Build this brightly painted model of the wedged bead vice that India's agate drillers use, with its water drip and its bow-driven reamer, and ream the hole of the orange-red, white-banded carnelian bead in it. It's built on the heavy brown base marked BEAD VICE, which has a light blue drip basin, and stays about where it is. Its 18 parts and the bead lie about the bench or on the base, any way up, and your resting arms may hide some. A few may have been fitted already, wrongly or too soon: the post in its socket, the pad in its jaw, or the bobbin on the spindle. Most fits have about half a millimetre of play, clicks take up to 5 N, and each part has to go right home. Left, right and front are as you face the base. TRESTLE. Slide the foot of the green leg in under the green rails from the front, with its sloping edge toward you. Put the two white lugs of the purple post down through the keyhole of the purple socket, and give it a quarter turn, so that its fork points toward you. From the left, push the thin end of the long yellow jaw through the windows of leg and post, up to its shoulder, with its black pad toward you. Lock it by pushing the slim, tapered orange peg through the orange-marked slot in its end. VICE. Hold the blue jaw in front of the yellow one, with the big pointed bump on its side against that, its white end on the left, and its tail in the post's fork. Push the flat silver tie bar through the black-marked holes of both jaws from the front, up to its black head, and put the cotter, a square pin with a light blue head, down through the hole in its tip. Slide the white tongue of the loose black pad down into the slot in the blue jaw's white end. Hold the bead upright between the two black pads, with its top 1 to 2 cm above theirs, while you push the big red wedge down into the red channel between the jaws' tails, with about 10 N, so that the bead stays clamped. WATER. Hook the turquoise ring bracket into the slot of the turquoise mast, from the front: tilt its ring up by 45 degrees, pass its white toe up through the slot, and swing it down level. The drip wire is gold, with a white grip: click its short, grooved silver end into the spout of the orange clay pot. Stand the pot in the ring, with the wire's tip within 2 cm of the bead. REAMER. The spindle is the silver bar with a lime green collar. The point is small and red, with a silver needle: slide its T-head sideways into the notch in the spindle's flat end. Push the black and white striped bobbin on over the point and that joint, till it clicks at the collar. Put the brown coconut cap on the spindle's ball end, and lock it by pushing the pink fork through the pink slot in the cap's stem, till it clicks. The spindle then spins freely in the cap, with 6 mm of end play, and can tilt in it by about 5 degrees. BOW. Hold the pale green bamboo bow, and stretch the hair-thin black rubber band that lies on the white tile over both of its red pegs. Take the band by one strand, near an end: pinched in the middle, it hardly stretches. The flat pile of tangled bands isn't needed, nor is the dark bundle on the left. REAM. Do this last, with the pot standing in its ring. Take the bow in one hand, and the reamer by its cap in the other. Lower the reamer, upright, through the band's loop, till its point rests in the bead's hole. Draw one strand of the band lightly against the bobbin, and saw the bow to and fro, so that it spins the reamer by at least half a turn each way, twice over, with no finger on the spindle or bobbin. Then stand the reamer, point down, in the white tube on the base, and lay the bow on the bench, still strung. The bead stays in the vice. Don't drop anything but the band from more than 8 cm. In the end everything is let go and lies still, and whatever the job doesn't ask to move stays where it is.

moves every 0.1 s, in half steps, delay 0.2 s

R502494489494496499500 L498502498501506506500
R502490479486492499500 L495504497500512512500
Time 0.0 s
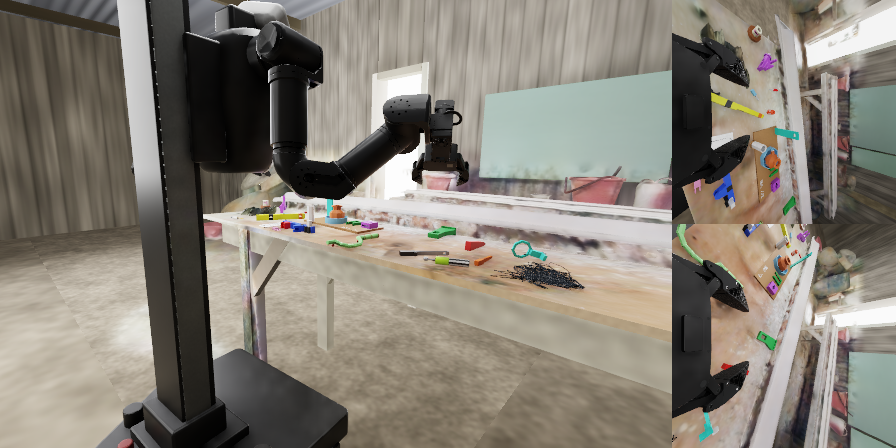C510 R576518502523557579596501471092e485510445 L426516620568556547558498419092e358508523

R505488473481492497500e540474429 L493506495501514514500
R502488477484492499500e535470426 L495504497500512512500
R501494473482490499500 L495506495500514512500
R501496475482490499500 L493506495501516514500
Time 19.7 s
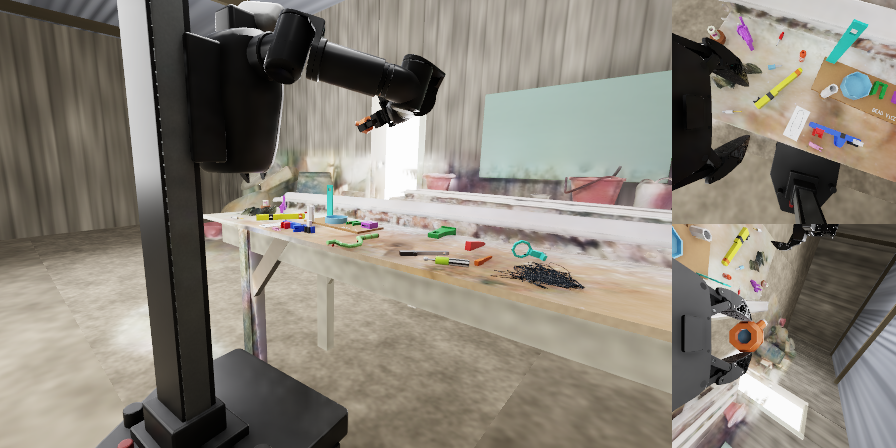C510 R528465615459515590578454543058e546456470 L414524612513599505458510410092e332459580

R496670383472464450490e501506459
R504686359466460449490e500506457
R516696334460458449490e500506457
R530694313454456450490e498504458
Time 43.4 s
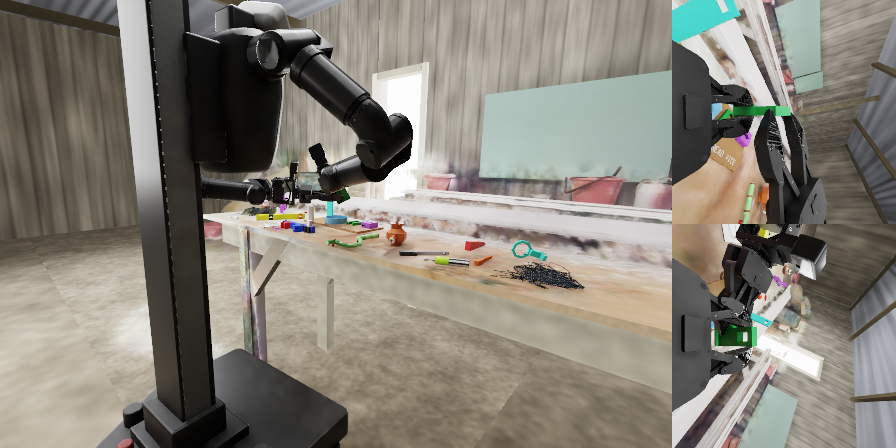C510 R499517587508504600590457494040e525490444 L506532590600507506505520402016e368510544

R500500500500500500507
hold
hold
hold
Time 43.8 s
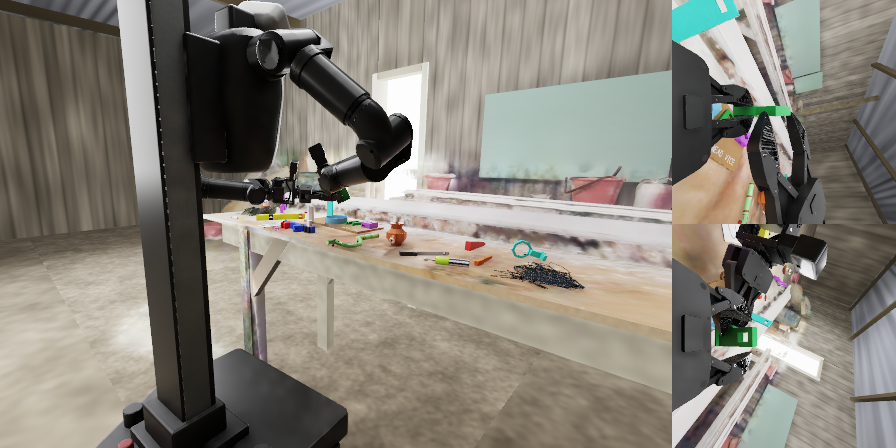C510 R499517587508504600590457494059e526490444 L506532590600507506505520402016e368510544

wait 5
R499500492
R499498484
R498500480
R498500480
R499500482
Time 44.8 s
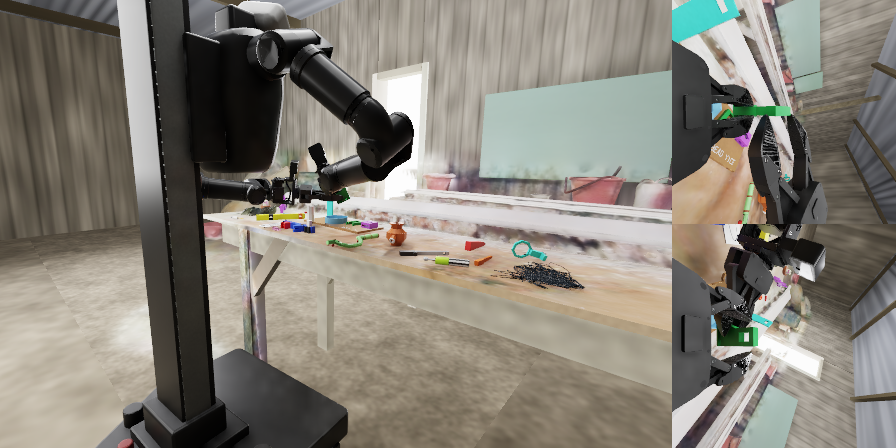C510 R499517585508504600590457494059e526489443 L506532590600507506505520402016e368510544

R499500484
R499498486
R500500488
R500498490
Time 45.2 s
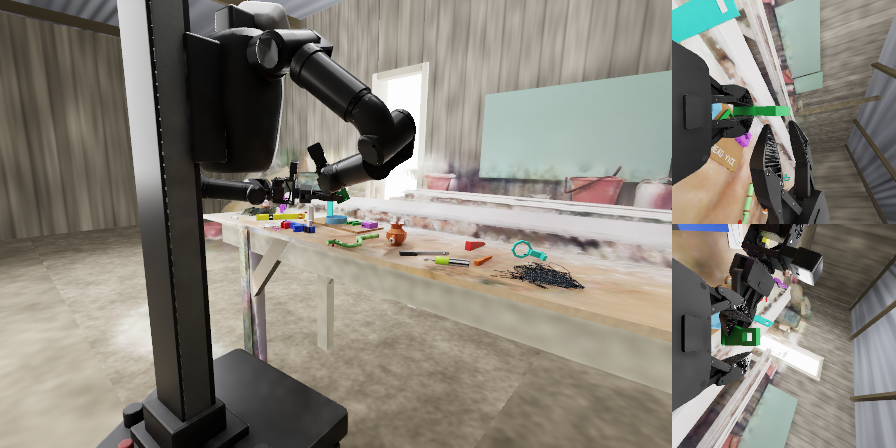C510 R499517582508505600590457494059e526488440 L506532590600507506505520402016e368510544

R498500490
R498500490
R498500490
R500498490
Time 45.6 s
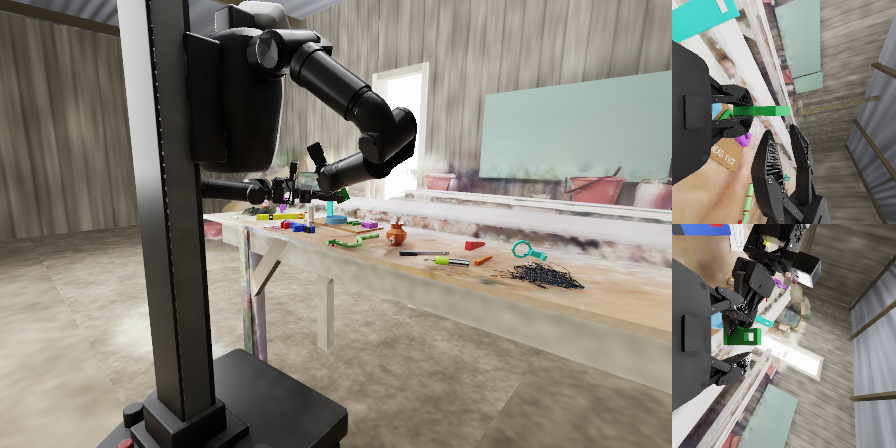C510 R499516580508505600590457494059e527487439 L506532590600507506505520402016e368510544

R500498490
R500500490
R498500490
R498500490
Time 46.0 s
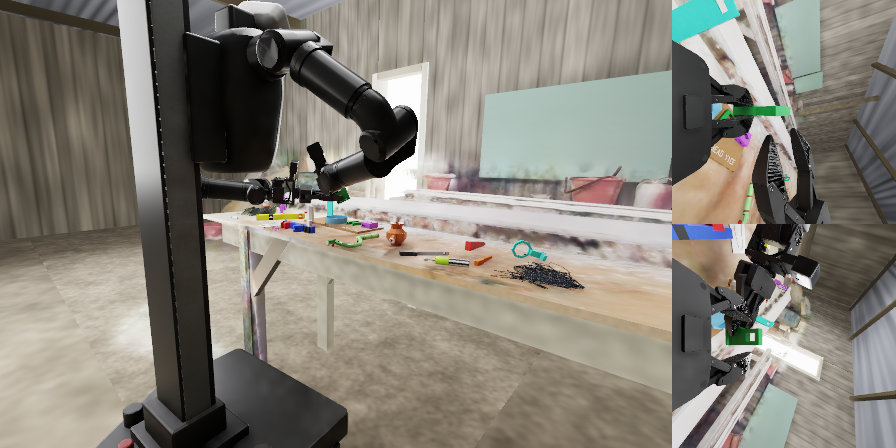C510 R499516578508505600590457494059e527486438 L506532590600507506505520402016e368510544

R500498490
R500498490
R499500494
hold
